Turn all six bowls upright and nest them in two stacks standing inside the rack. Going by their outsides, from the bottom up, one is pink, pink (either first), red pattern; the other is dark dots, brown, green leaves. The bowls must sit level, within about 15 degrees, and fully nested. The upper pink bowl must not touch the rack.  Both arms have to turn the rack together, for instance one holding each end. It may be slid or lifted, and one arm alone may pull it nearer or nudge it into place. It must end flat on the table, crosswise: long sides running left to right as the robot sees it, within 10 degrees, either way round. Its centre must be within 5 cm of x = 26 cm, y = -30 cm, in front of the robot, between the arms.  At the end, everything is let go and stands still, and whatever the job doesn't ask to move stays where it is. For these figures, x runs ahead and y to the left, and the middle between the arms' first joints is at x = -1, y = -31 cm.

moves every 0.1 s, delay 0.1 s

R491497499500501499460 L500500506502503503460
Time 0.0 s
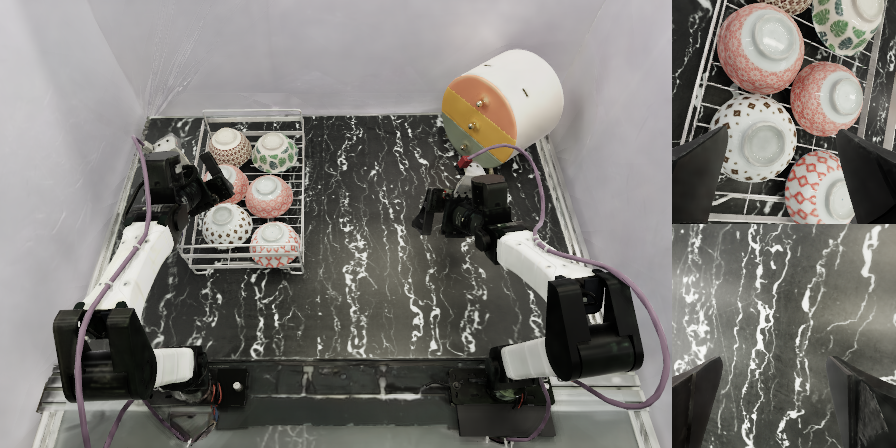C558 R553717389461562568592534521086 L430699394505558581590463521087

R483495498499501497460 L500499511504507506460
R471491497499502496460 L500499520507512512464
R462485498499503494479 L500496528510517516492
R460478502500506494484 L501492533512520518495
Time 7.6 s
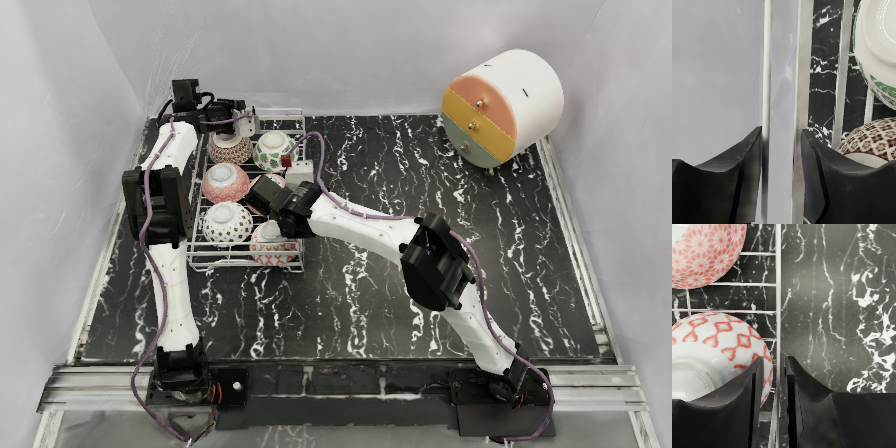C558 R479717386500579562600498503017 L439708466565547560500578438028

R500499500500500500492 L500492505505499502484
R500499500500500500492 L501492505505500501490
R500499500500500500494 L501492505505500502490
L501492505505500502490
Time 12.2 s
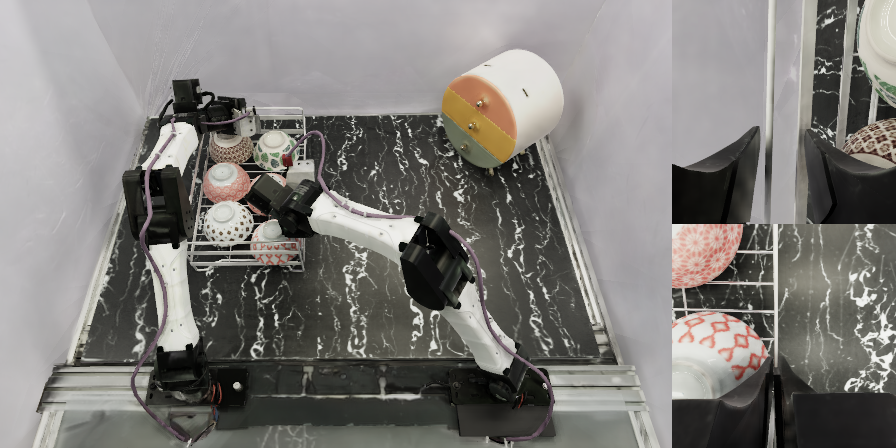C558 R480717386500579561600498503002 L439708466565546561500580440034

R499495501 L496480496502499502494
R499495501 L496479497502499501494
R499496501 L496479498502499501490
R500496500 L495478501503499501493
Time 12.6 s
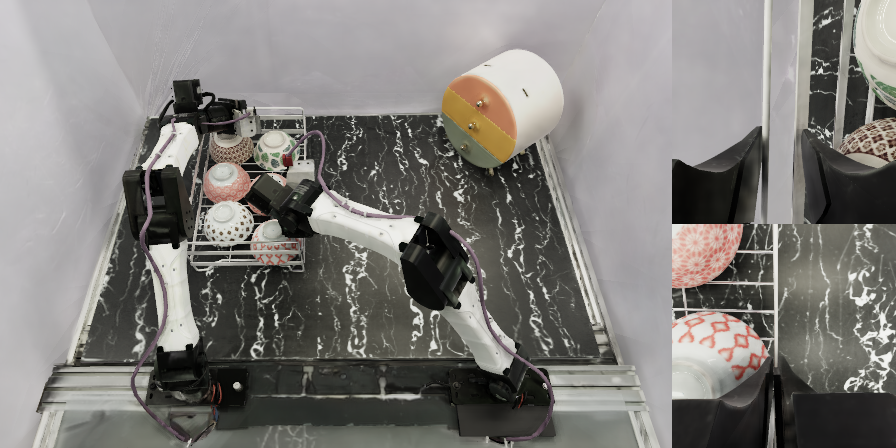C558 R480717386500579561600497503002 L440708466565546560500579439029

R500497501 L495477501503499501494
R499497501 L495477501504499501495
R499497501 L494478501505500501505
R499497501 L494478502505500501500
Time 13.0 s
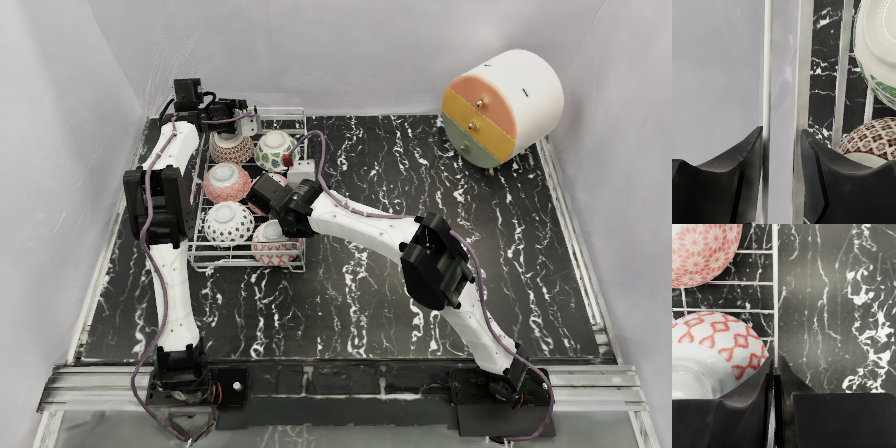C558 R480717386501580560600497503002 L440708466565548560500578438028

R499497501 L494478502505500501500
R499497501 L494478502505500501500
R499497501 L495478502505500501500
R499497502 L496479502505500501500
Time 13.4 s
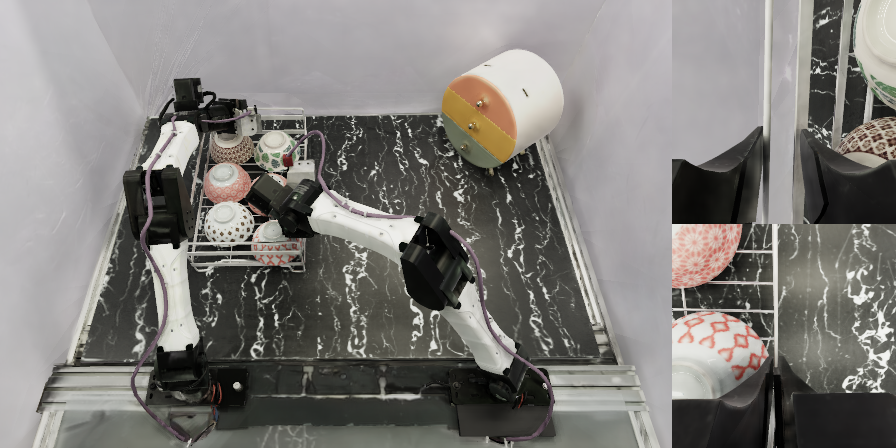C558 R480717386501580560600497503002 L440708466564548559500578437027

R499497502 L498479502506501501500
R499497502 L498480502506501501500
R499497502 L498481502506501500500
R499497502 L499481502506501500500
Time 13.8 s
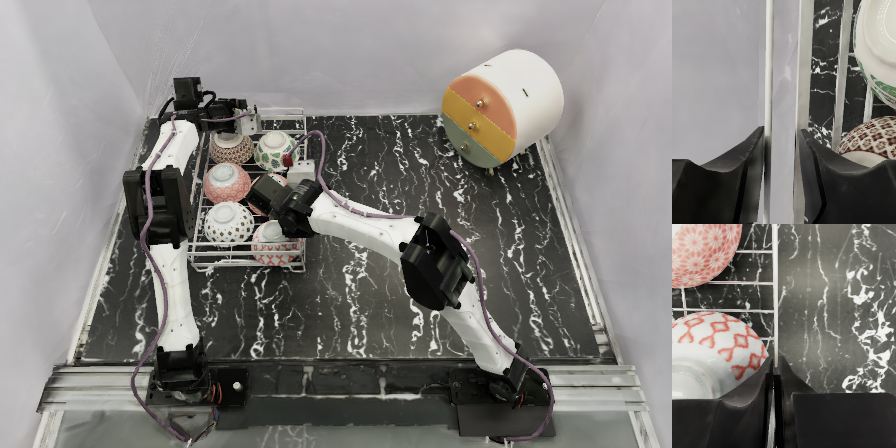C558 R480717386501580560600497503002 L440708466564549559500577437025

R499497502 L499482502505501500500
R499497502 L499482502505501500500
R499498501 L499482502505501500500
R499498501 L499483502505501500500
R499498501 L500497499
L502506498497500498500
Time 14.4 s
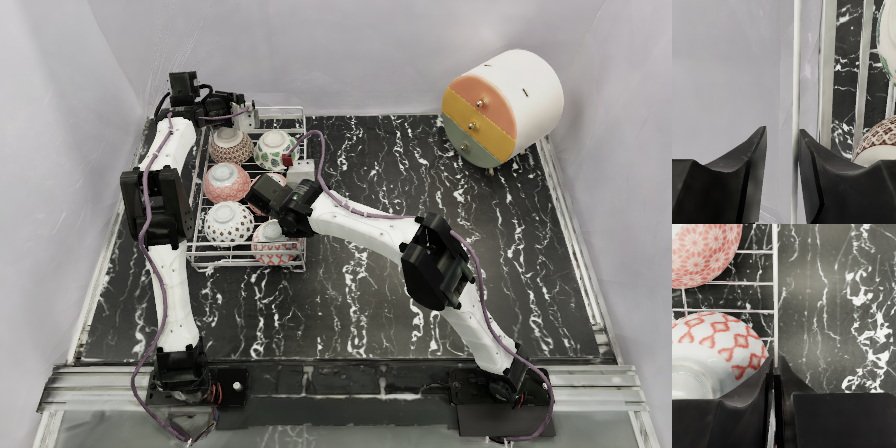C558 R480716386501579561600497503002 L439702467564546562498581442024

L502505498
L502505498
L502505499
L502505499
L502505499
L502505499
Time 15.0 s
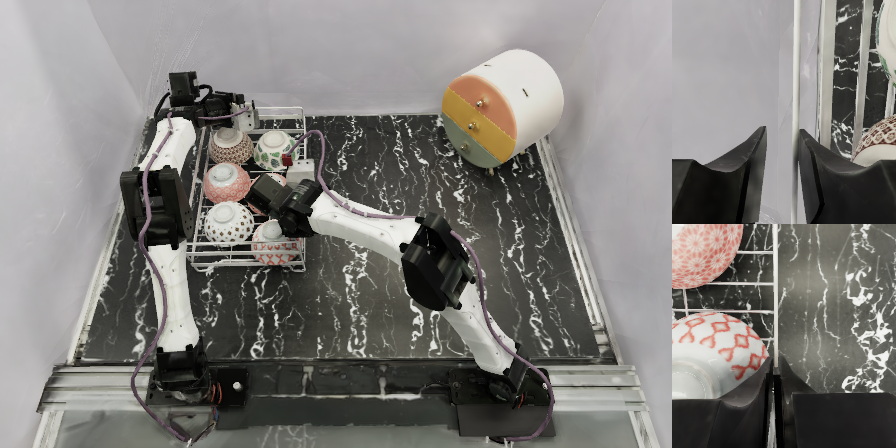C558 R480716386501579561600497503002 L439702467564546562499581442024

L502505499
R499502501 L502507499499500500507
R499503501 L502510500
R499504501 L502512501
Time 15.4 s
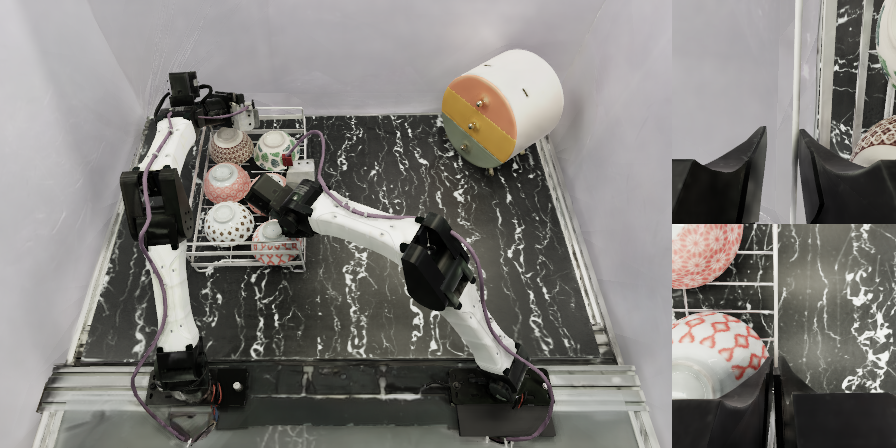C558 R480716386501579561600497503002 L439702467564546562499581441022

R499505501 L502514502
R499506501 L502515503
R499506501 L502516503
R499506501 L502516503
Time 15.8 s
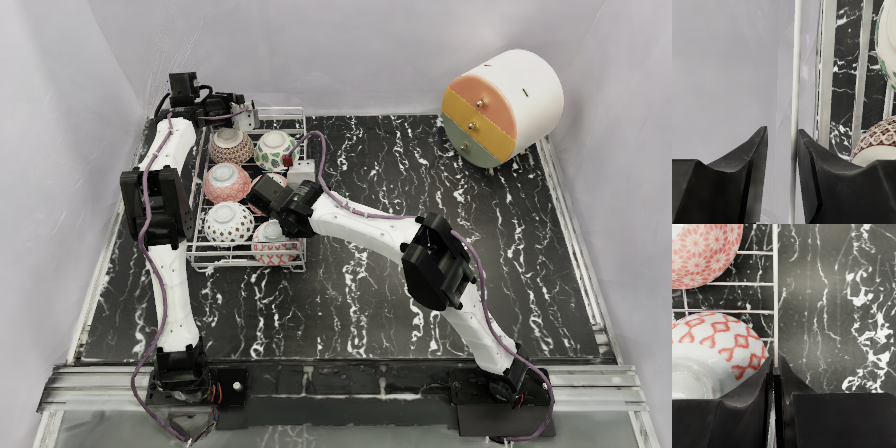C558 R480716386500579562600497503002 L439702467564545562500581441022

R499505501 L502516503
R499505500 L501516503
R499505501 L501516503
R499504500 L501515503499500501490
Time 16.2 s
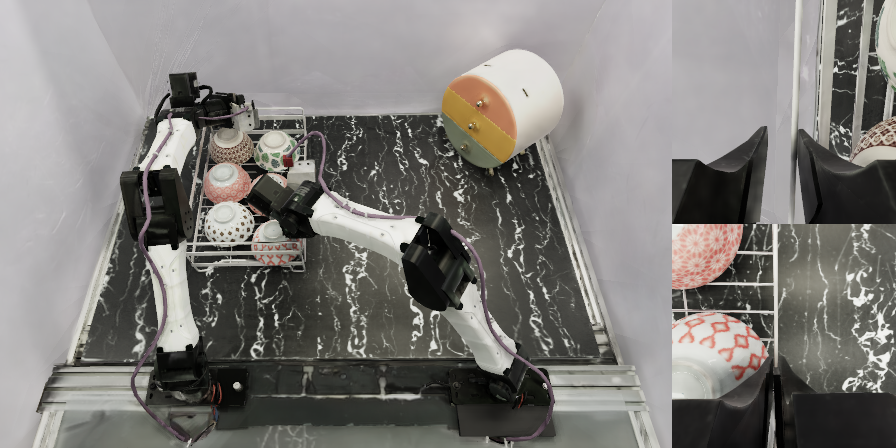C558 R480717386500579562600497503002 L439702467565545562500581442022

R499504500 L500515503
R499504500 L499514503499500501492
R499504499 L498511503
R499503498 L498510502
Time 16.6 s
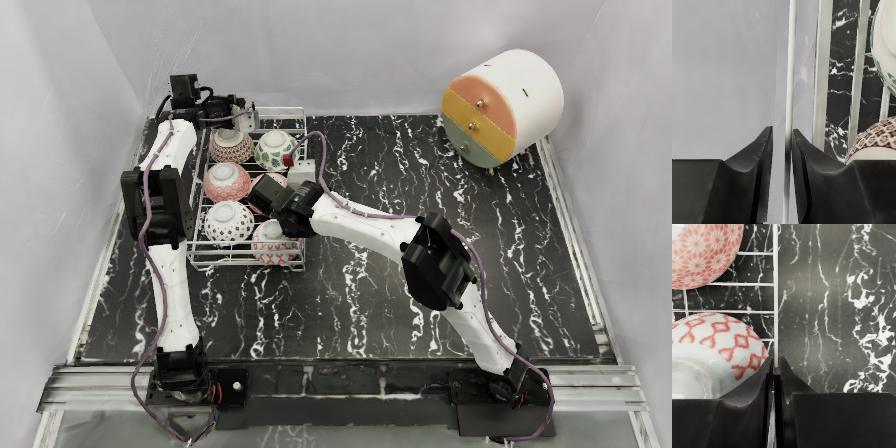C558 R480717386500578562600498503002 L439703467565544561500581442013

R499504498 L498510502
R499504498 L498510501498499501488
R500504498 L498509500498499501488
R500504498 L498507500498499501493
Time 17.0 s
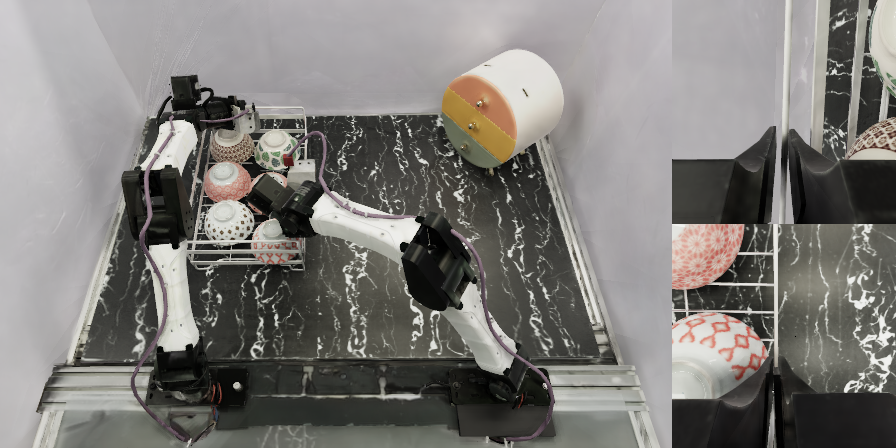C558 R480717387500578562600498502002 L440704467566544561499582442005

R500504497 L497505500
R500504497 L498505500
R500503498 L498505500
R500503498 L498505500
R500503498 L497505500
R500503498 L497505500
R500503498 L498505500
R500503498 L498505500
R500503498 L498505500
R500503498 L497505500
R500503498 L498505500
R500503498 L498505500
R500503498 L498505500
R500499498 L497501500
R500495498 L498497500
R500487498 L498490500
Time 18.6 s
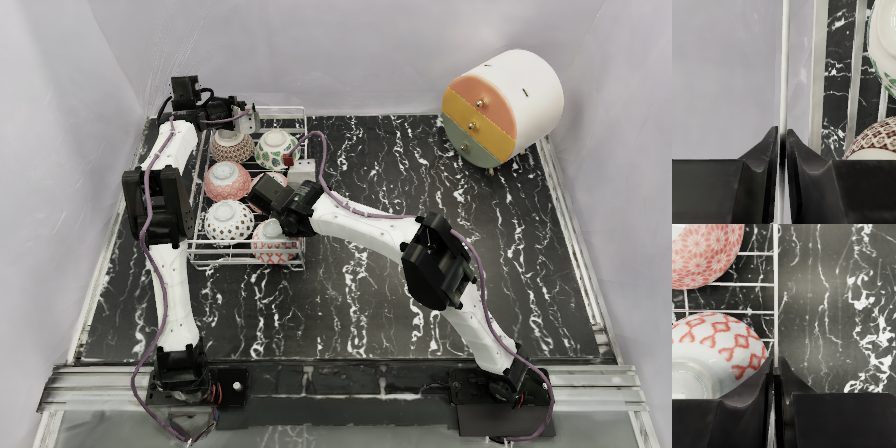C558 R480717387500578562600498502002 L440704467566544561499582442005

R500480498 L498482500
R501472498 L497474499
R502467498 L497467498499498501497
R512467499500495501499 L496463493500493501497
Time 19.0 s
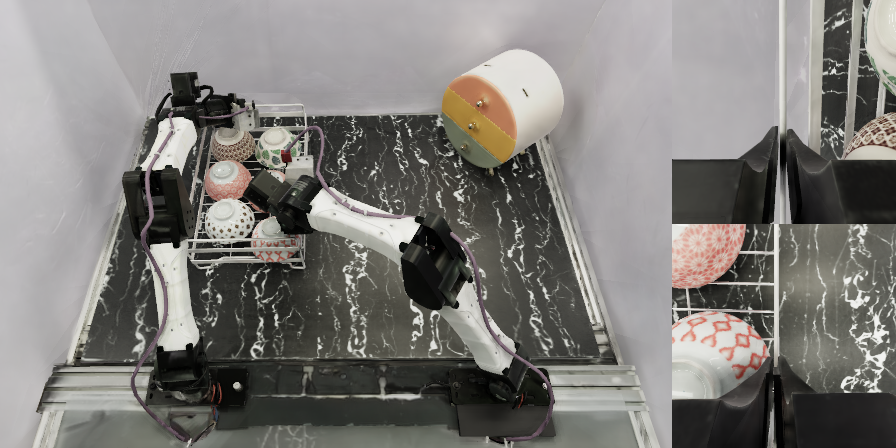C558 R480713386502579561600496503002 L439703467566546560499580439005

R521467500501491502499 L494459488502489501497
R533470503501485503499 L490461480503484501496
R543467504501480503499 L485459472503479501496
R548465507502475504499 L485458465504476500496
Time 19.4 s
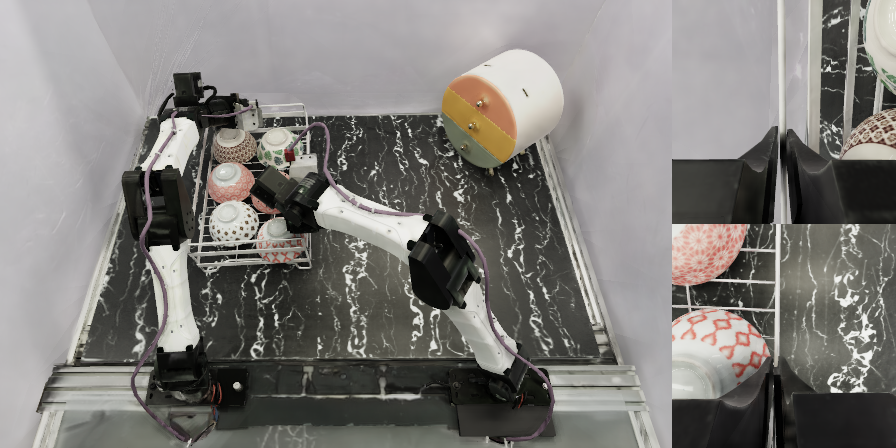C558 R487713385498581558599494511002 L440703463559549564503578437005

R545465510504473505499 L482458465505474500496
R541468515506472507499 L481458465508472502496
R537468519507472508499 L479458465509472503496
R532468522508472509499 L478458463510471504496
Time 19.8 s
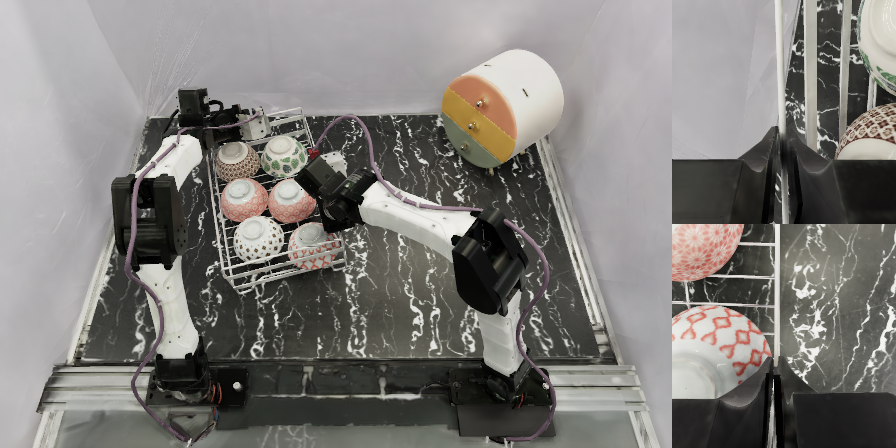C558 R502712386487585551594494533002 L439703451545552573518574436005

R529467523509471510499 L478457462510471505496
R525467524510471511499 L478457460510471506496
R522467525510471511499 L479456458510471506496
R518466525511472512499 L480456457511471506496
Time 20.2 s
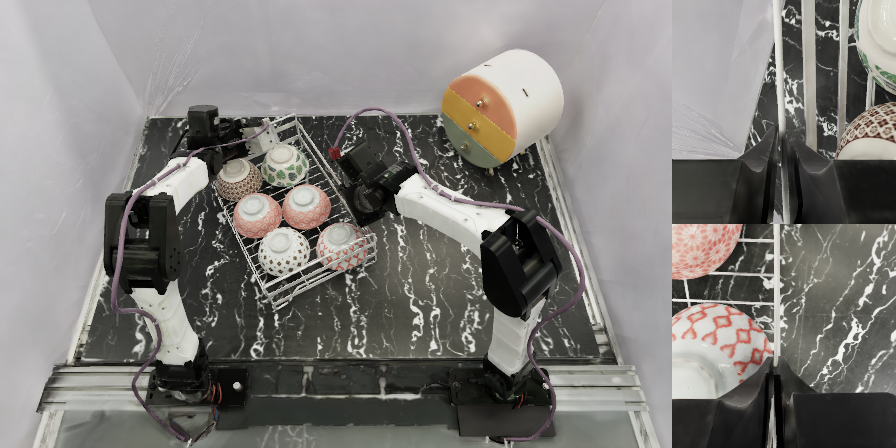C558 R513712389477587543586497552002 L438703439529554579530573439006

R515465525511473513499 L481455456512471507496
R513465523511474514499 L482454456512472507496
R512464523512475514499 L484454456512473507496
R509463522511475515499 L485453456512473507496
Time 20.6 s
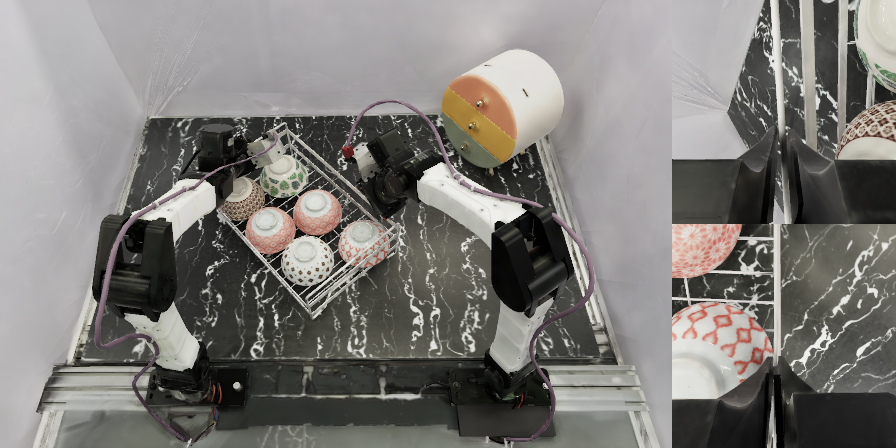C558 R522713394467588534570499571002 L437703423507555583542574447006

R506463521511476515499 L485454454512474507496
R502463520509476515499 L486457452510474508496
R500465518508475515499 L486460450509473508496
R496468517506475515499 L486465449508473508496
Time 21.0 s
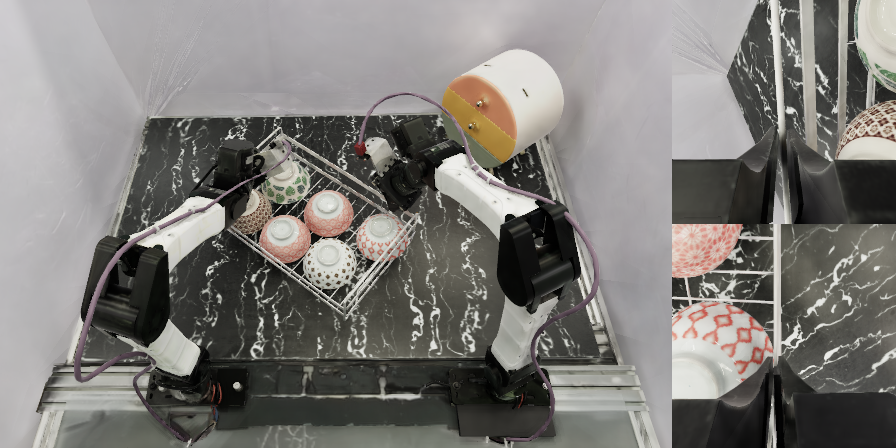C558 R529710398460587530556498583002 L440699411491552585550576459006

R493475516505475516499 L485471447506473508496
R490480512502475516499 L486477444504473508496
R489483509501475516498 L487479442502474508496
R488482506500475516498 L489480441502474508496
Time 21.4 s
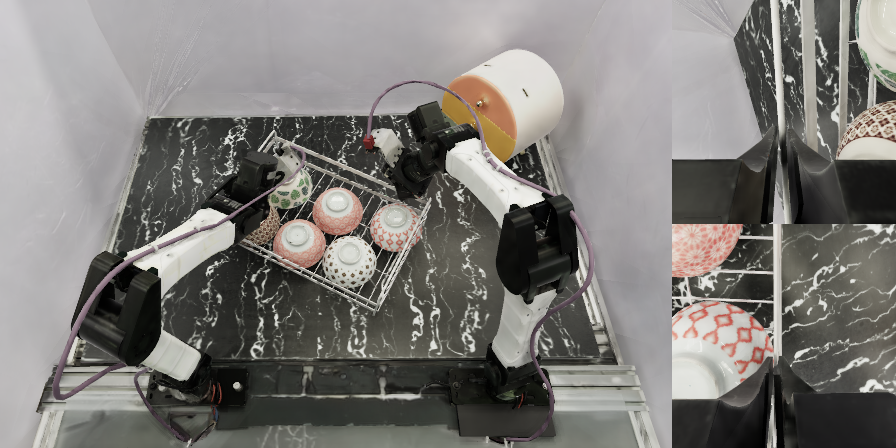C558 R533708402456586524542497591002 L442696401477549584555578469006

R487481505500476516498 L491479440502474508496
R486480503500477517498 L492476441502475509496
R485479502499478518498 L493473442502476510496
R484482500499479517498 L495476445502477510496
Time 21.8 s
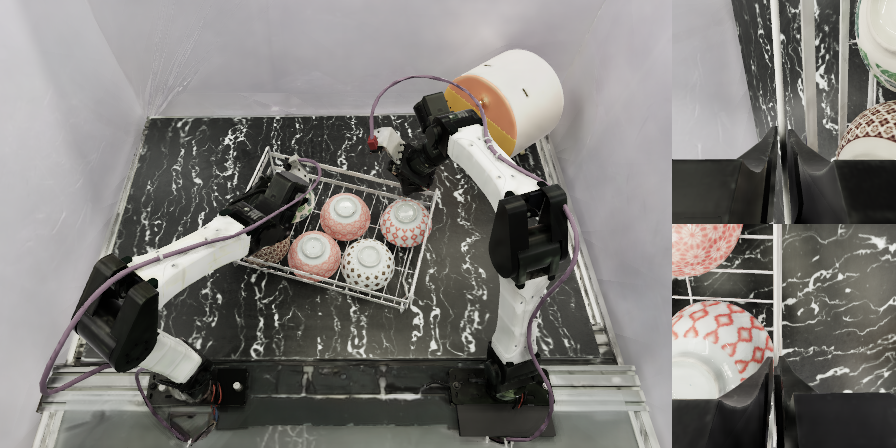C558 R535708406452587513522497598002 L446696385460550577561577481006

R484486499498480517498 L495481446501478510496
R482493495496482517498 L492487449501480512496
R479496491495483518498 L489490451500482513496
R476500489495487519498 L483492461501487515496
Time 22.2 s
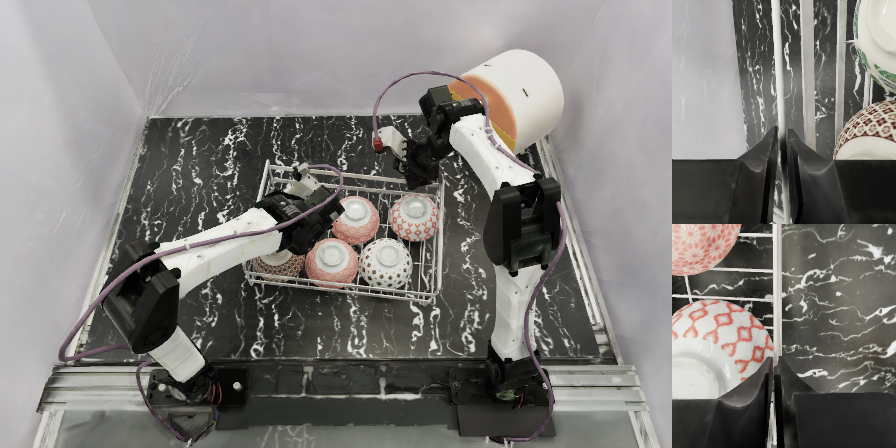C558 R537710409453588507508496600002 L453699375450552569566575491006

R474501488495490520498 L480490470501491515496
R474497490495494521498 L477484480501496516496
R474501490495496520499 L475483486501498517496
R475505490494497520499 L475485489500500518496
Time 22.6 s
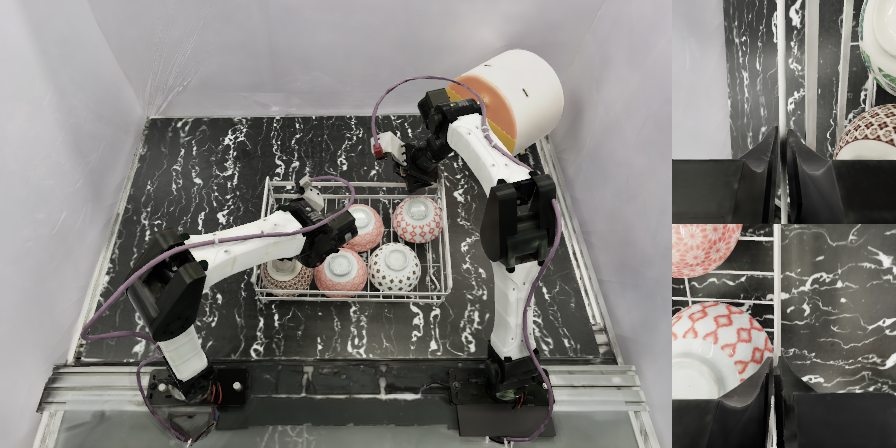C558 R537712408452588503500497600002 L455703369445553564568573498005

R476506490494497519499 L475486490500501518496
R478507489494498518499 L476489490500501518497
R479507488493498517499 L477491491500501518497
R480508488493498517499 L477493491500501517497
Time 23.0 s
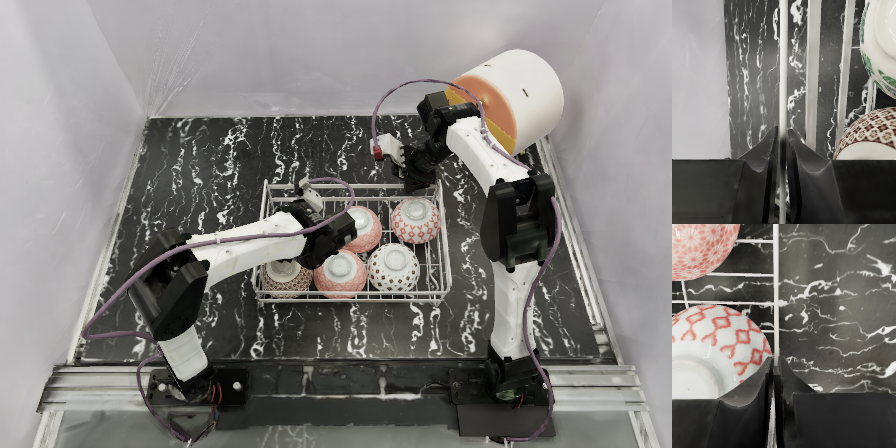C558 R536714409449586503500496600002 L454704368444553564567574499005

R482506487493498516499 L478492492500501517496
R482507487493498516499 L478494492500501516496
R483509486493498515499 L478497492500501516496
R483508486493498515499 L479497492500500515496
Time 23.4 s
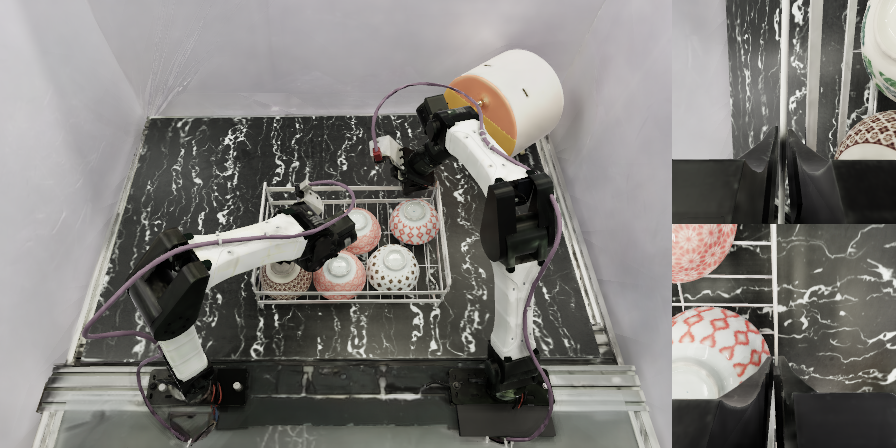C558 R535716409448586504500496600002 L454705368443551565566575499005

R484506486493498515499 L479496491499500515496
R484505486493497514499 L479496490498499514496
R484505486493497514499 L478496490498499514496
R484505486493497513499 L478496490498499514496
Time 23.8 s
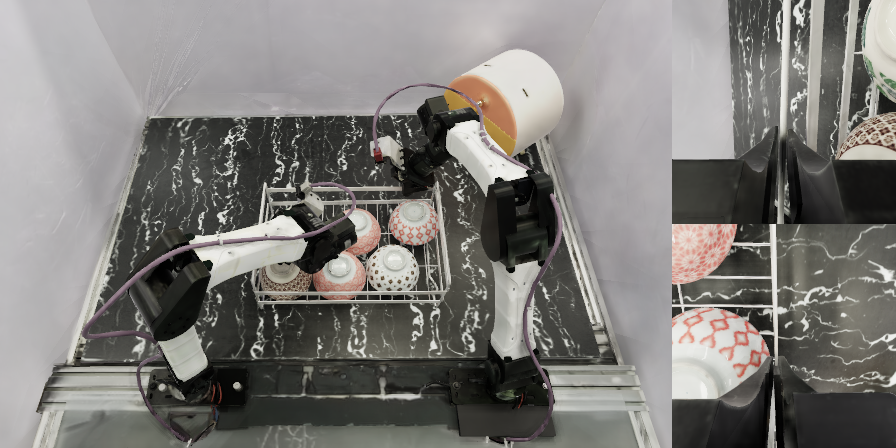C558 R535716409448585503500496600002 L454705368443550565565576499005

R484505486493497513499 L478496490498499514496
R484505486493497513499 L480496491498499513496
R485505487494497511499 L482496491497499511496
R487504487494498509499 L483496492497498510496
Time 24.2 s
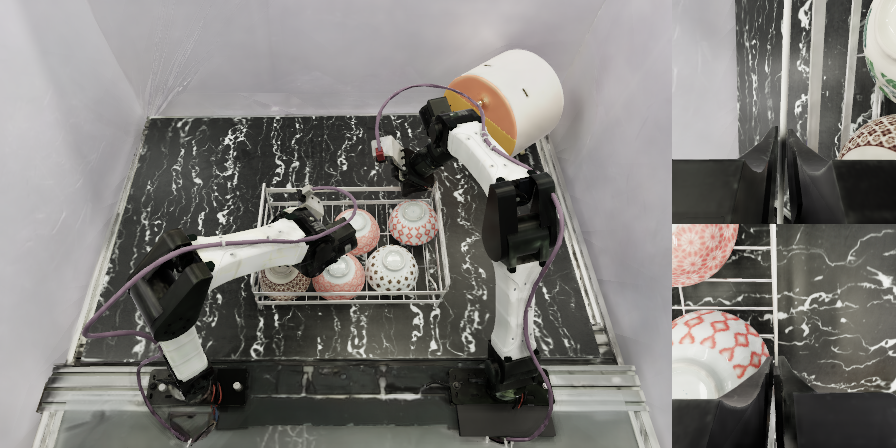C558 R534716409444582503500496600002 L453705368442546567562578499005

R489505487494498507499 L484496492496498508496
R490505487493498506499 L486496492496498507496
R492504488493498505499 L487496493496499506496
R495504489494499503499 L490497494496499505496
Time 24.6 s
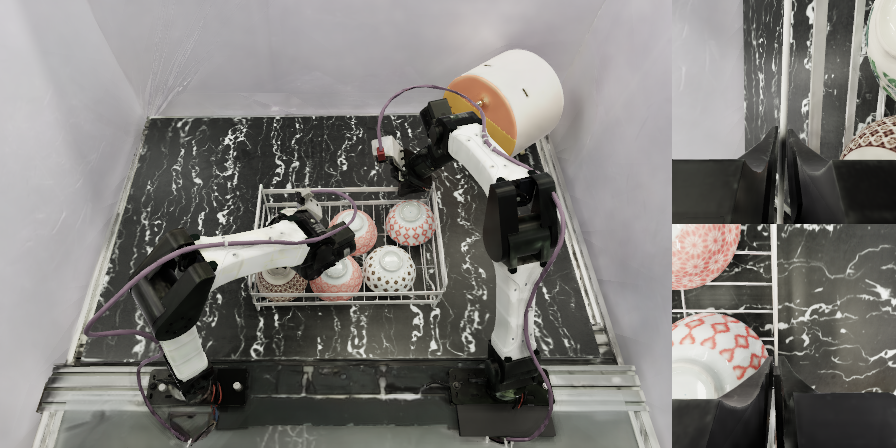C558 R532716408439579502499496600002 L451705367440544567559581500005

R496504491495499502499 L491497496496499504496
R498504492495500501499 L493497496496499503496
R500504493495500500499 L495497498497500503496
R501504494496500499499 L496497499497500503496
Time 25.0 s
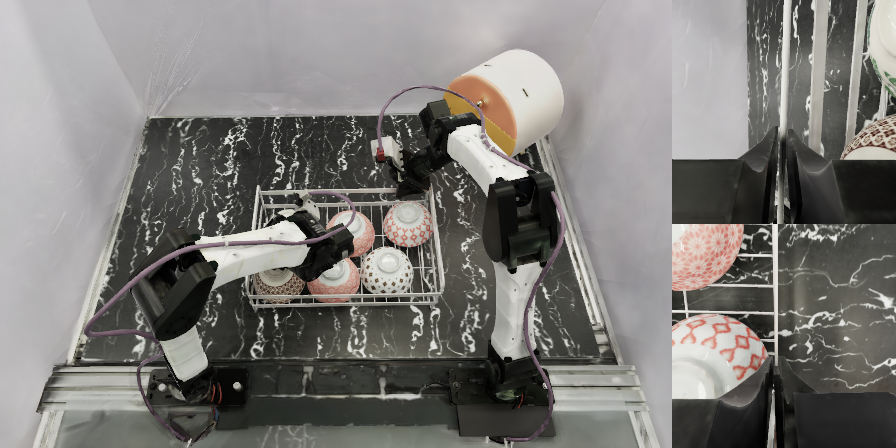C558 R531716408437578501498497600002 L450705366439544566558581500005

R501504495496500499499 L497497499498500502496
R502504495497500498499 L498497500
R503504496497501498499 L499497500
R504504497498501497499 L500497501
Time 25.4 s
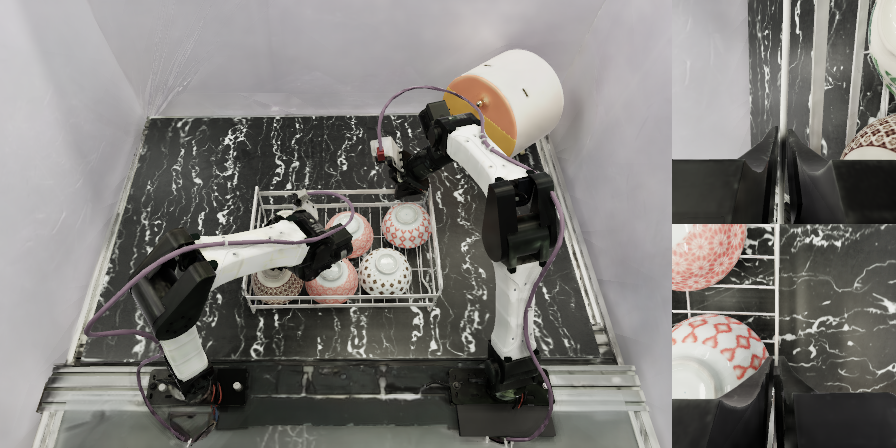C558 R530716407436577499497499600002 L449705366438544565557582499005

R504504498498501497499 L500497501
R504504499498501497499 L501497501
R504503499499501497499 L501497501
R504503499 L501497501
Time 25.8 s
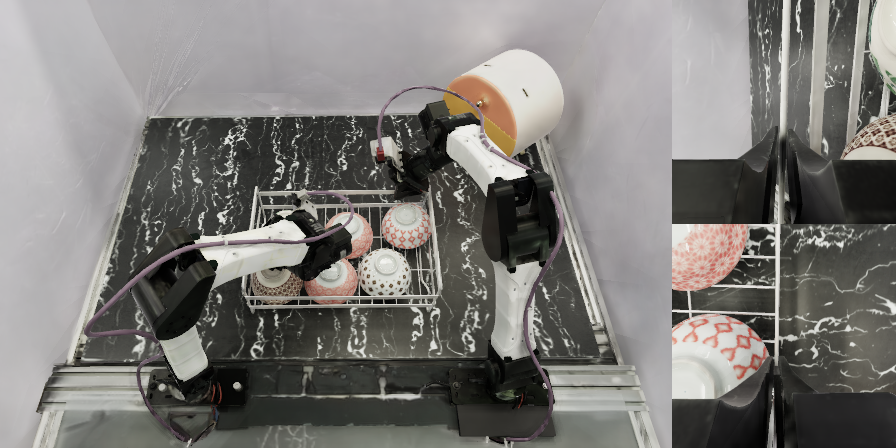C558 R530716406436577499497500600002 L449705366438544564557582499005

R504503499 L501497501
R504503499 L501497501
R503503499499501498533 L501497501500501501523
R502503500499501498533 L500497501500501501523
R502503501500501498528 L501497501500501500520
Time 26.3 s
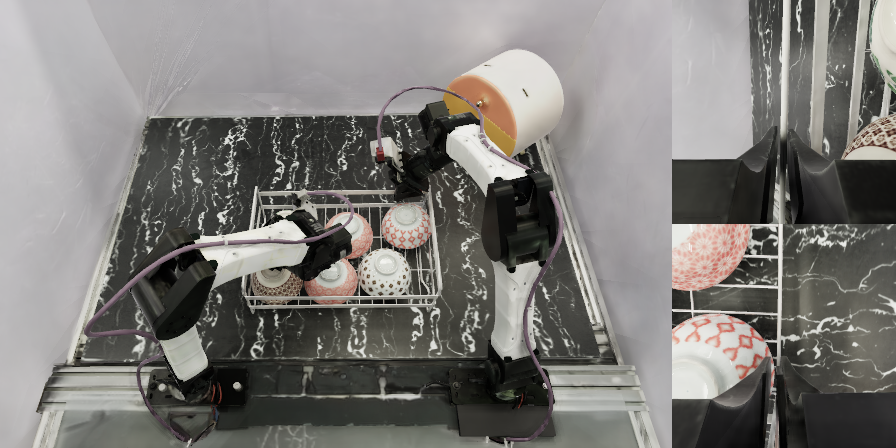C558 R530717404436577495497504600032 L447703366436543564553585497025

R503501509504502498500 L507502501502501496500
R506490515507502499500 L515500496503501494500
R509482516507502499500 L520497490503501494500
R512471516507508500500 L528492485501503490500
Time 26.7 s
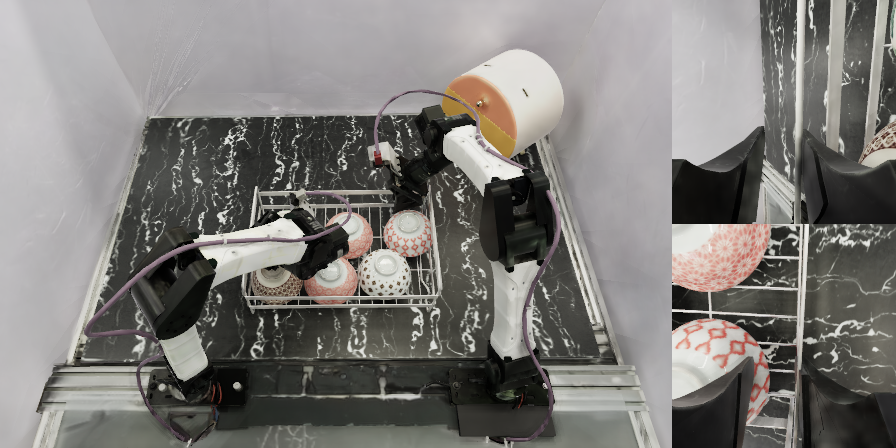C558 R529718402437577492496507600034 L447702365436542564552585496027

R515460517508513502500 L534491480497504488500
R515453516508520505500 L538495487492507484500
R515444514509526507500 L541500495489508480500
R512438510511530510500 L543504505486510477540
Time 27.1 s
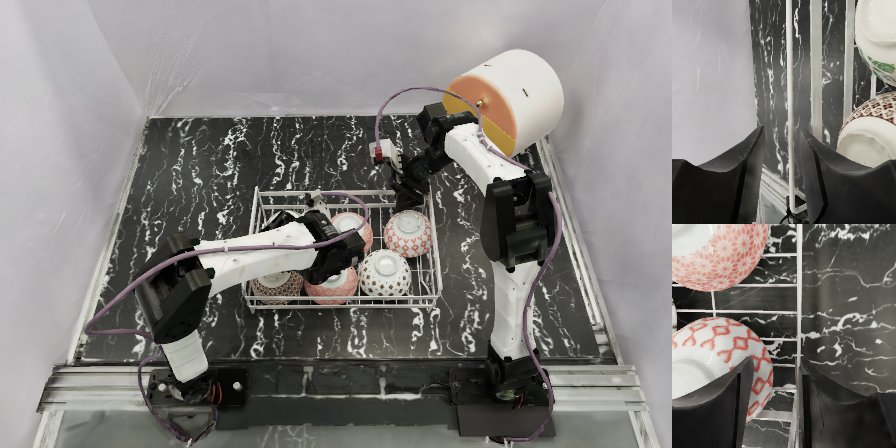C558 R531716402437578494503510599035 L456698363443547568558581492027

R507435508511531512500 L548506511486512474540
R501435507511531514500 L553507516485514473534
R498438507510531517500 L555508519485515472507
R495442509511530519500 L558507521485516471500
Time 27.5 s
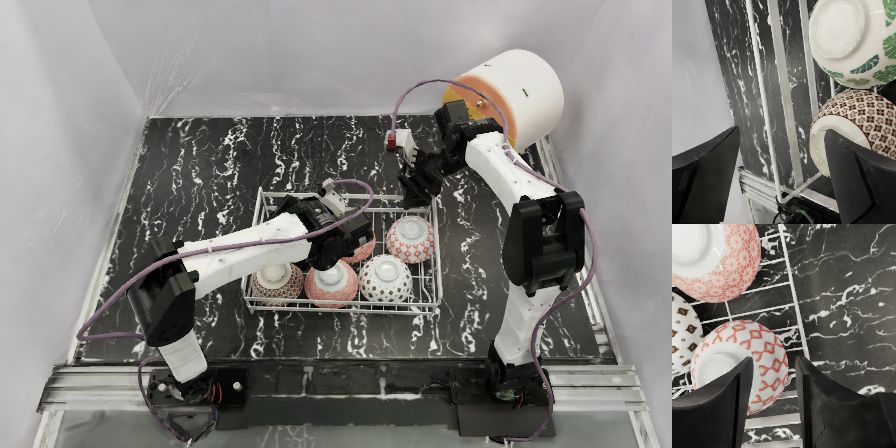C558 R535704395434575511531514594035 L467697367461565565570567475070

R493443514513529521500 L560507522486517471500
R492441517515528522500 L562507522486517471500
R491438518516527524500 L564508523486518471500
R491436517516525525500 L565511523486519471500
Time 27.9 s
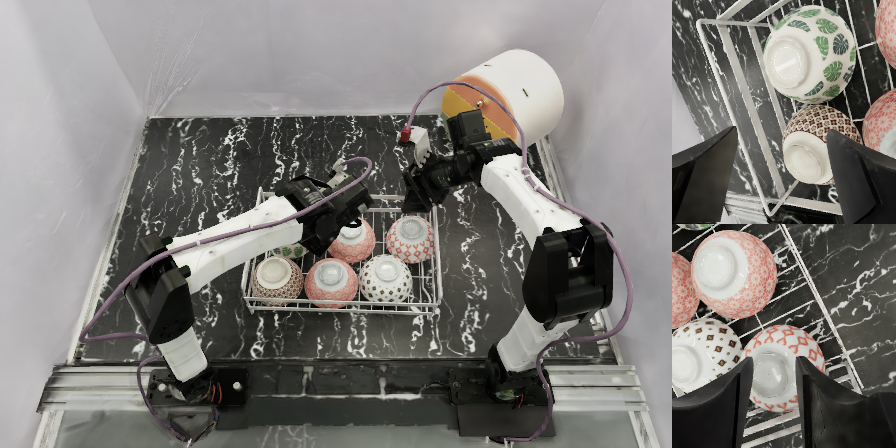C558 R534698390431569523549521584035 L476697372480577560577551461071

R490434516516524527500 L566513523486519471500
R490433515516522528500 L566513522486519470500
R491433513516521529500 L568512522487519470500
R491431512516519530500 L565518520487519469500
